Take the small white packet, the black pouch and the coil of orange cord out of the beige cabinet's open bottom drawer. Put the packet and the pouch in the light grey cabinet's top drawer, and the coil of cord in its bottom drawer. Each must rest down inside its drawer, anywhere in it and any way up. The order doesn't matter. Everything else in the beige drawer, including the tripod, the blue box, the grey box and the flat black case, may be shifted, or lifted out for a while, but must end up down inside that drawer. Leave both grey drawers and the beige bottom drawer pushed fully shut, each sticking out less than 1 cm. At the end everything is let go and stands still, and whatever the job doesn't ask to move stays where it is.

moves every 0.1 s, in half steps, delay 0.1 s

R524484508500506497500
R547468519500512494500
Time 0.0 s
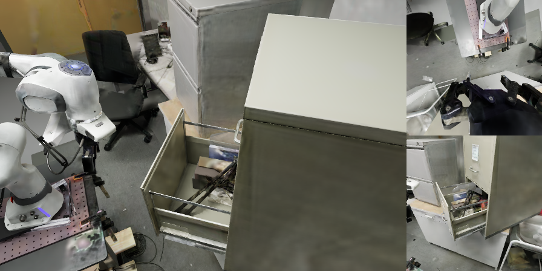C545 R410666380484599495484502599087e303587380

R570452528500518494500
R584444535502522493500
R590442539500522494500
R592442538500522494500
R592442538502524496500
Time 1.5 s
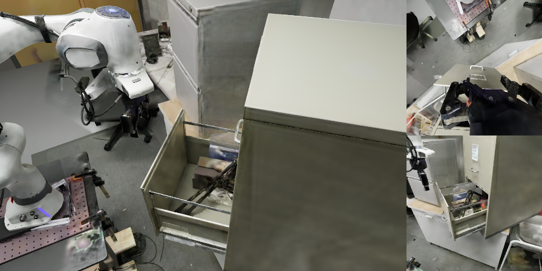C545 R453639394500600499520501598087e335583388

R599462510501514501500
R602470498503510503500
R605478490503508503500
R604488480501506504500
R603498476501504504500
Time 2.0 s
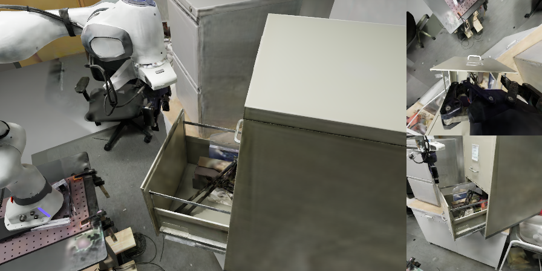C545 R470635394502600499526501597087e351585391

R590522480
R576544482
R550566489
R531578493
R514580498
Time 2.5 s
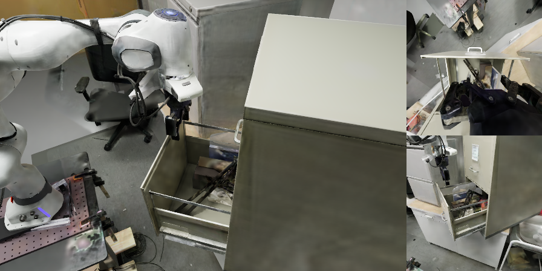C545 R483645391499600498527502596087e363590392

R499582501
R469560507506498500500
R446538515
R424512521506498500500
R410494529
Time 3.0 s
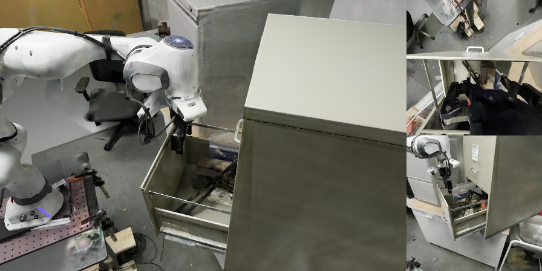C545 R481658391497600498527502596087e362589392

R398488531
R391490532504500499500
R387494531
R370498533
R350500538501500507500
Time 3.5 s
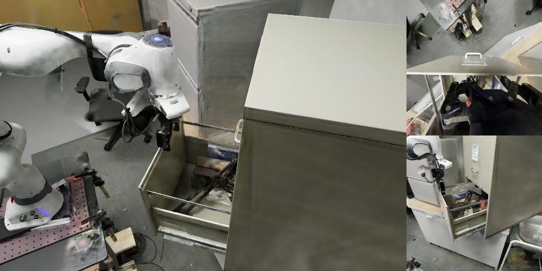C545 R471657395501600501526499596087e350585390

R337500542500500508500
R358500535500500508500
R358500535500500508500
R360500534498500507500
R356500535500500506500
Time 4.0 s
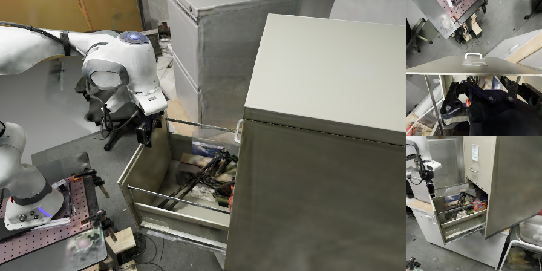C545 R455657399499600501526499596087e335583388

R350500538500500506500
R344500538500498506500
R341502540500498506500
R340502539498498507500
R338502540498498507500
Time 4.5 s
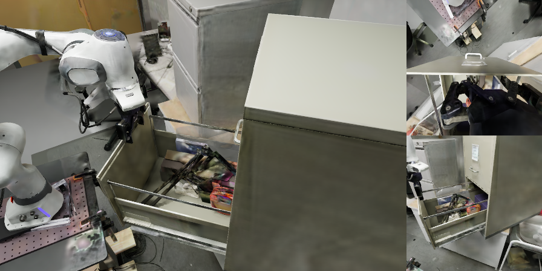C545 R438657404499600501526499596087e320583386

R344502538500498508500
R348502536500498508500
R373498530500498506500
R394496524
R437484512500500503500
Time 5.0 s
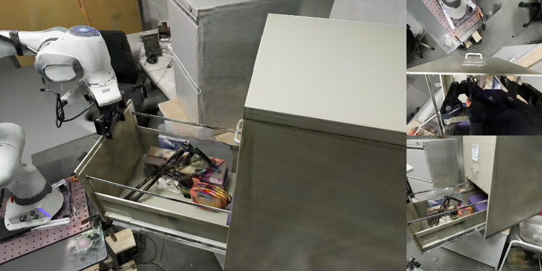C545 R422656408499600500526500597087e307586383

R474472502500500500500
R494434497
R502400496
R506360495
R512338495
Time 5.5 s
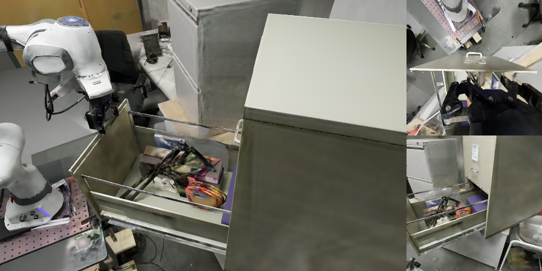C545 R420646408501600500526500596087e304587382

R511380498
R513428499
R510472499
R506494500500498506500
R503498500
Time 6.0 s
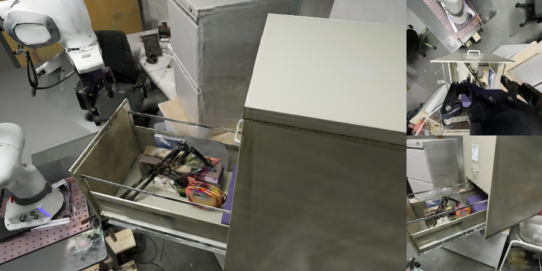C545 R422631408501600500527500596087e306586383

R500494500
R499492499
R499492499
R500496500
hold
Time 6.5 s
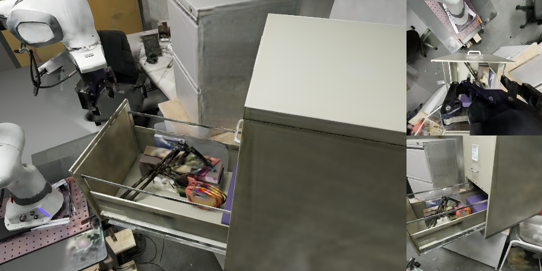C545 R422630408500600500526500597087e308585383

hold
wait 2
R524508514489494500500
R546516526476488498500
R568522538463482496500
R586526546455478493500
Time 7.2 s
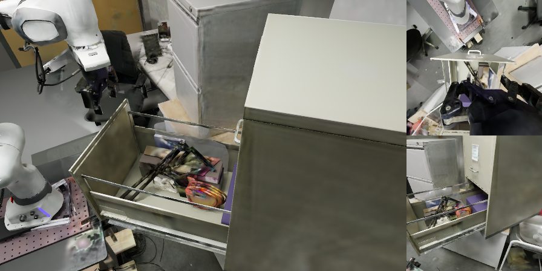C545 R425632410500600493522507597087e312584385

R593528550454476491500
R596526551452478490500
R593522553455480487500
R590518559455480484500
R585516563457480483500
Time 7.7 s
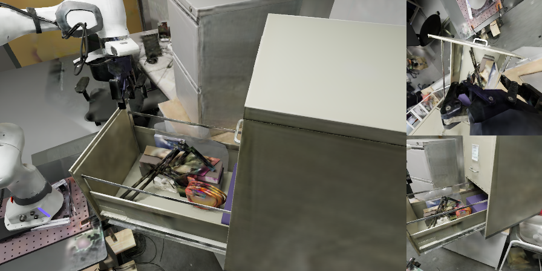C545 R439638419506594466506533594087e327582392

R582516568457478480500
R578516573460478477500
R575516578460478474500
R570514582460478474500
R567514585461478473500
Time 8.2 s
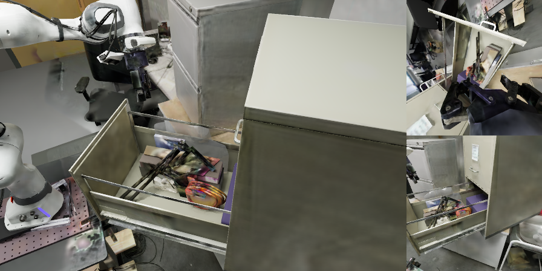C545 R451643430520581444498557582087e339583400

R563516589463476472500
R556516590463476472500
R546516594464474470500
R538514598464474470500
R529512599466472469500
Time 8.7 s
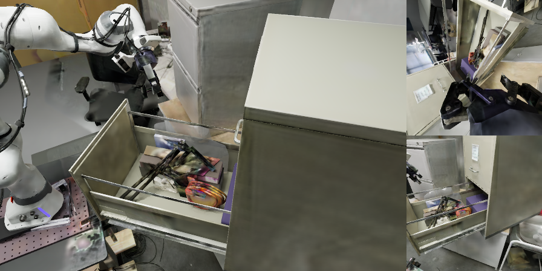C545 R461648445541561432495575565087e350587407

R523512601466470469500
R517512604469468469500
R510514605469468469500
R504514605470468468500
R499516605470466468500
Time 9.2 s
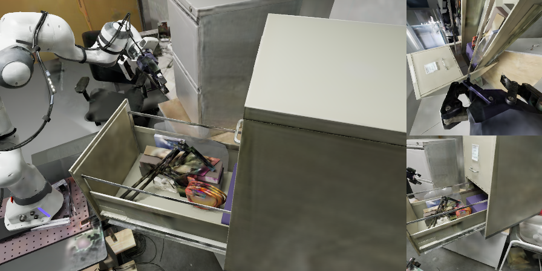C545 R465652462561539431497588547087e356591416

R493518604473464468500
R489518603473462468500
R484516604474462469500
R482516604474462469500
R477516605476462468500
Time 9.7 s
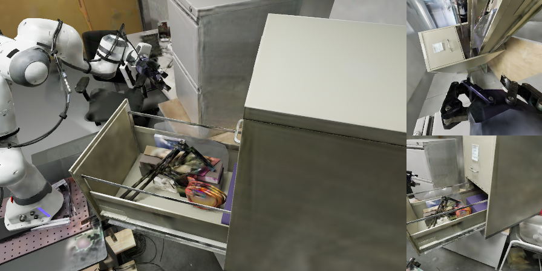C545 R464657479579515440504595530087e360596424

R476516607476460468500
R474518608477460469500
R473518606476460471500
R475518605476460471500
R475518605476458471500
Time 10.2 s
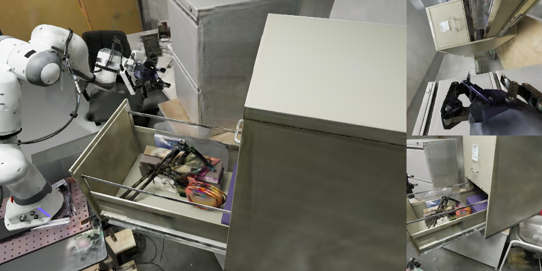C545 R462661496590493458514598514087e362602432

R474518608477458469500
R473518609479458471500
R473516609479456471500
R476514604481458474500
R478510583487466480500
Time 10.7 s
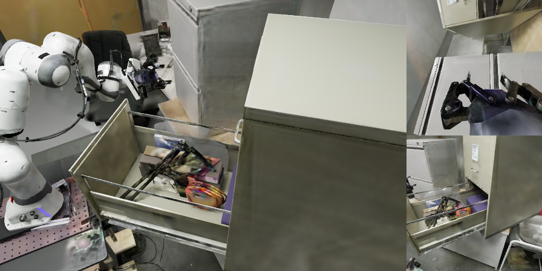C545 R460665514594473481528596503087e364608438

R480504573491468481500
R482498569494470484500
R485496566495472486500
R483498562495474488500
R485502557498476491500
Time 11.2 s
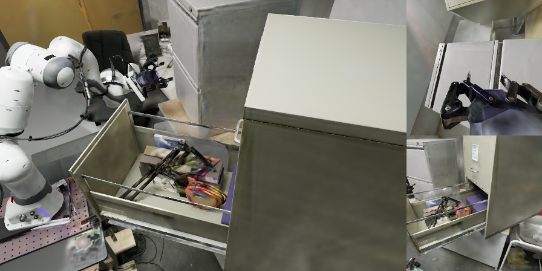C545 R460665522593463494537593500087e365611441

R484504550499478493500
R485504549499478496500
R485504549499478496500
R484504550499478496500
R484506550499478496500
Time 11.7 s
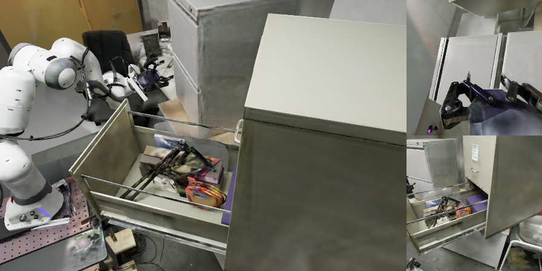C545 R461664525591459500541591500087e365612442

R484508545499480499500
R484508539500482500500
R486508535501484501500
R484506533501486501500
R484506533501486501500
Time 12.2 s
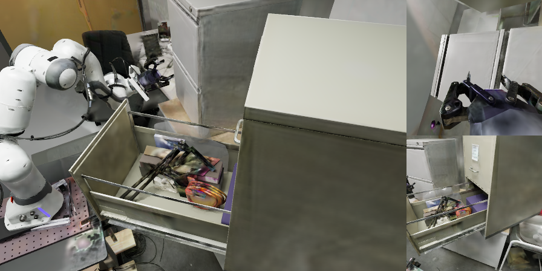C545 R461664527590457502543590501087e365613443

R484506533500486503500
R486506526500488503500
R491502517501492501500
R495500507
hold
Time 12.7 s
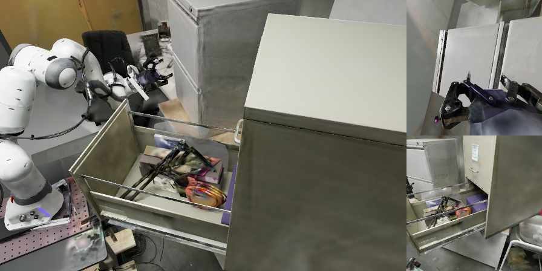C545 R459665531590458507542591504087e365613444

hold
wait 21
R506500503
R511500506
R514500506
R519498509
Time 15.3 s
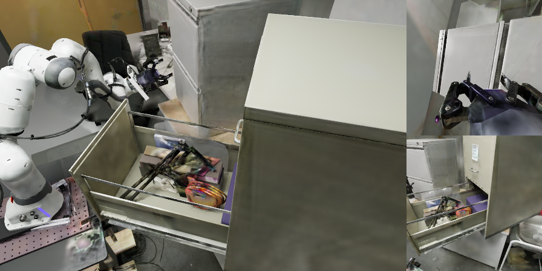C545 R459665531590458508542591504087e365613443

R525498512
R525498512
R528498515
R529500517
R529502517
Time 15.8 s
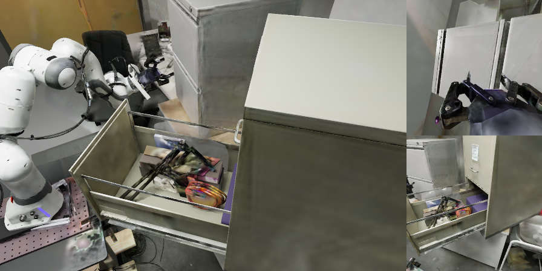C545 R461664532591459508541591505087e365613443

R529504517
R530506518
R529508520
R530510521
R530510521
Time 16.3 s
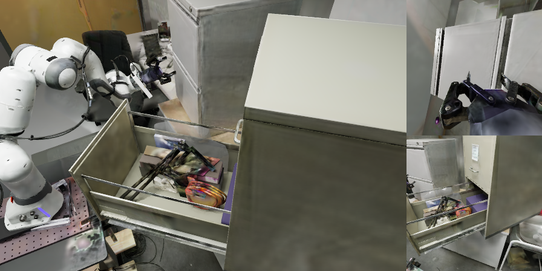C545 R463663533591459508541591505087e366613443

R530510521
R530510521
R533508521
R529508520
R529508520
